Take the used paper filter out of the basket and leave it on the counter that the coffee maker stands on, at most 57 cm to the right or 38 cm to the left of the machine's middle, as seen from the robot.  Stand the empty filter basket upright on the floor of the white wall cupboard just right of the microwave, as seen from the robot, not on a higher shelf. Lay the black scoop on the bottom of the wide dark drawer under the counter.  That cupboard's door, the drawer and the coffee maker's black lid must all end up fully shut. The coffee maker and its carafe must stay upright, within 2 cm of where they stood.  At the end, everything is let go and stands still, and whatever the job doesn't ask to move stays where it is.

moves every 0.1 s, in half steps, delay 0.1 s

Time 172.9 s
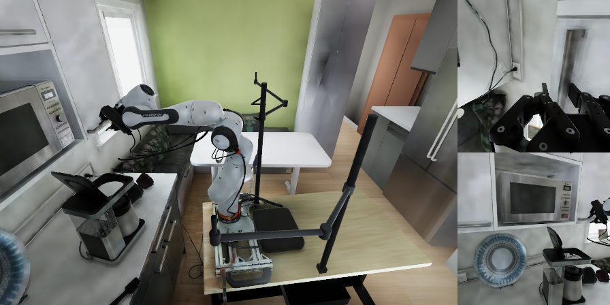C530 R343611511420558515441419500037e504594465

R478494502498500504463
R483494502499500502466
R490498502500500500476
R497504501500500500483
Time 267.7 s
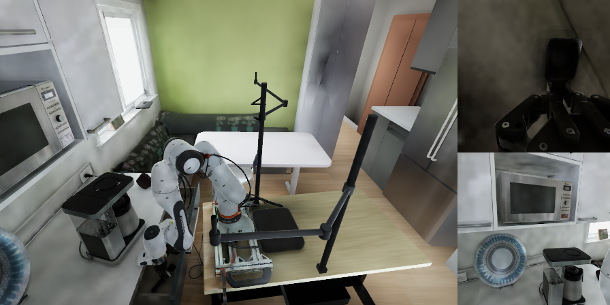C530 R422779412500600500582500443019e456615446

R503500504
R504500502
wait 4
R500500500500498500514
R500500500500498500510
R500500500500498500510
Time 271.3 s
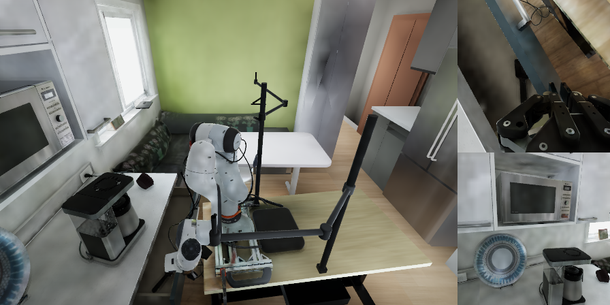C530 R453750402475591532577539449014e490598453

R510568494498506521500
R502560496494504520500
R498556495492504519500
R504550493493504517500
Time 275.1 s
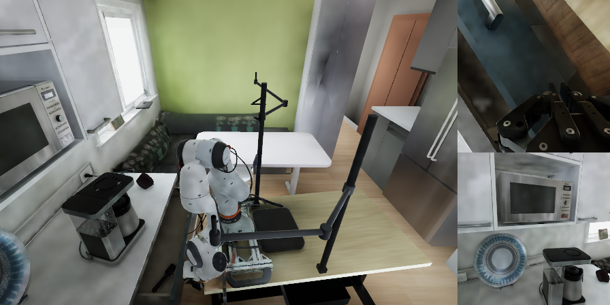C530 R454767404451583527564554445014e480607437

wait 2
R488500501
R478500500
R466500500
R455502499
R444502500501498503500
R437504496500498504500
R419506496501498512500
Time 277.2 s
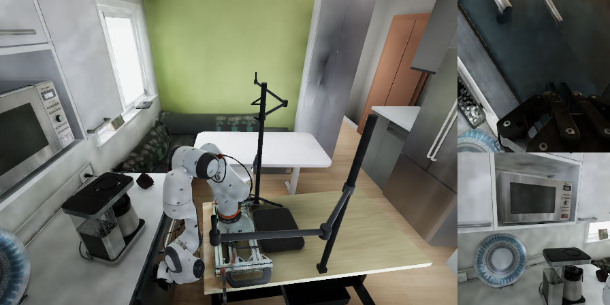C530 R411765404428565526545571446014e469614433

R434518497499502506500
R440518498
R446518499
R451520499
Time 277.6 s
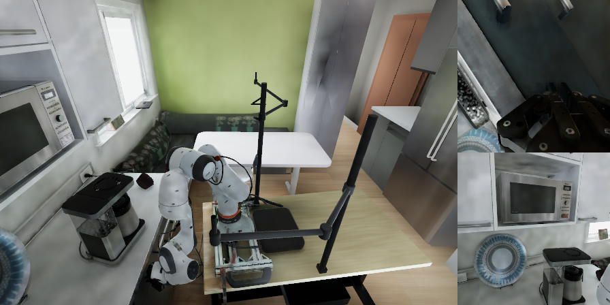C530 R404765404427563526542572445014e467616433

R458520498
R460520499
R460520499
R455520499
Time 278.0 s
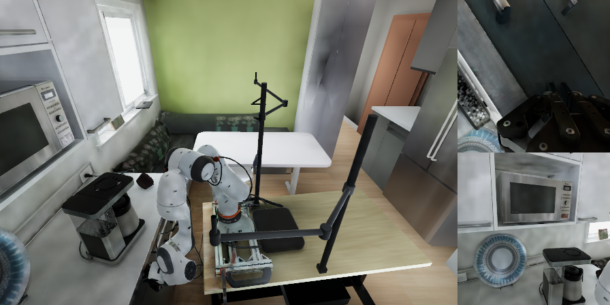C530 R402765404426562526541572445014e466616432

R450520501
R450520501
R450520501
R450520501
R450520501
R450520501
R450520501
R450520501
R450520501
R468514497
R485508494
R513496489
R540486485
R549482485502500496500
R571458490503502490526
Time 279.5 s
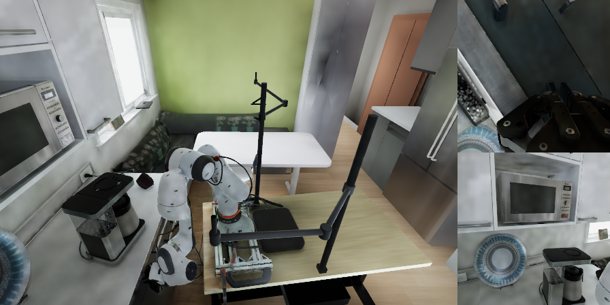C530 R404764402426563525542572445014e467615433

R583438496504502484526
R583416501505502478540
R580402502504500471540
R569412502502498471540
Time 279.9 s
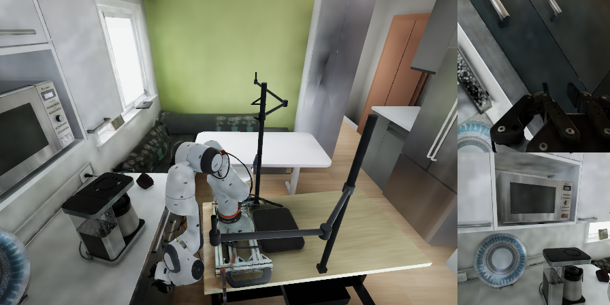C530 R415756398431567526546569445040e474609437

R556424505501498473540
R536456510501498480534
R521482511500500487525
R512502511501500489516
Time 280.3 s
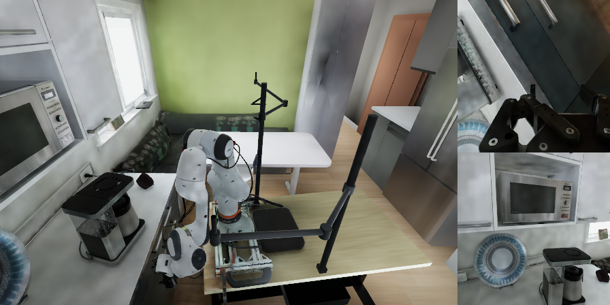C530 R422744398436572526552566446075e484601447

R509514509501502489507
R507516504501502489500
R506514501498502490500
R503512499499500493500
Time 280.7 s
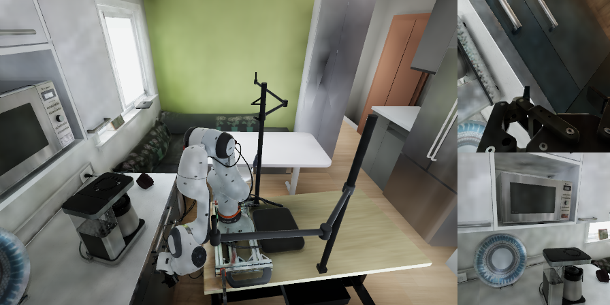C530 R423744399438574527553565446087e485600448

R503508499
R503506499
R503506499
R501504498
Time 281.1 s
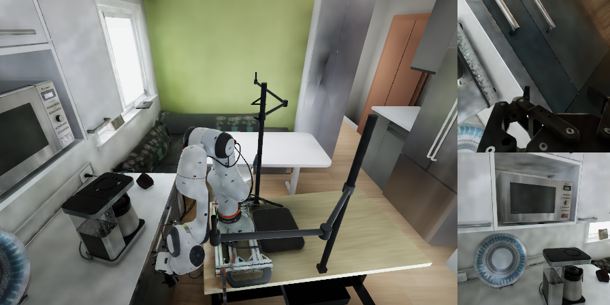C530 R423745399439575526555563445087e484600449

R500504500
hold
hold
hold
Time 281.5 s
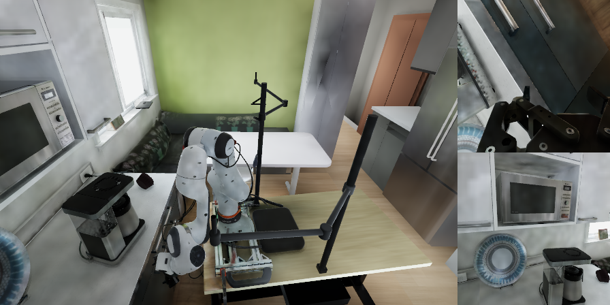C530 R424745399440575526555563446087e484600448

hold
hold
hold
hold
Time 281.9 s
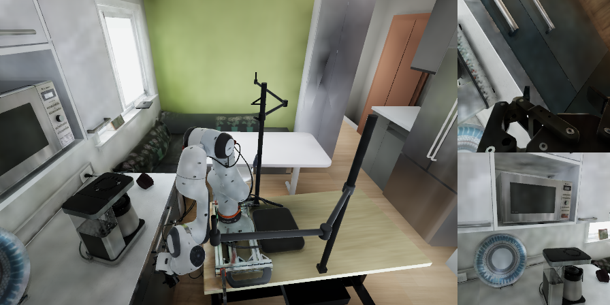C530 R424745399440575526555563446087e484600448

hold
hold
hold
hold
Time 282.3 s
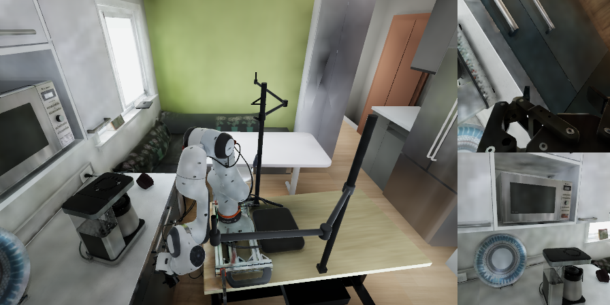C530 R424745399440575526555563446087e484600448

hold
hold
hold
hold
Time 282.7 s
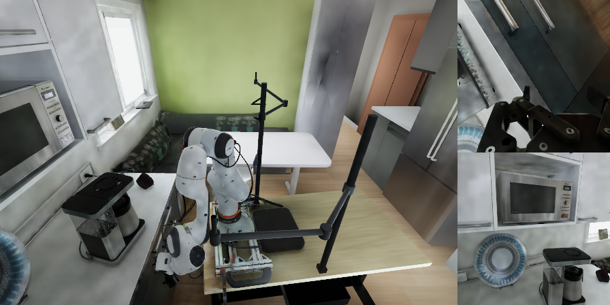C530 R424745399440575526555563446087e484600448

done
